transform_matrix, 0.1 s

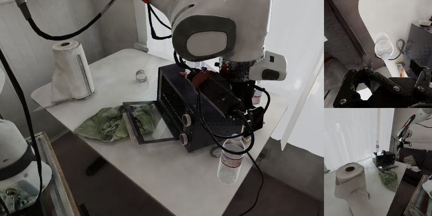R 533 -342 237, 10 -3 -99, 22 98 0, 86. Camera 155 -573 634, 42 66 -62, 81 -58 -6
matrix: -0.970 0.219 0.103 0.533 0.217 0.976 -0.026 -0.342 -0.106 -0.003 -0.994 0.237; gripper: 0.086

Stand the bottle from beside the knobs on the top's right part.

matrix: -0.964 0.228 0.140 0.535 0.225 0.974 -0.034 -0.352 -0.144 -0.001 -0.990 0.234; gripper: 0.087
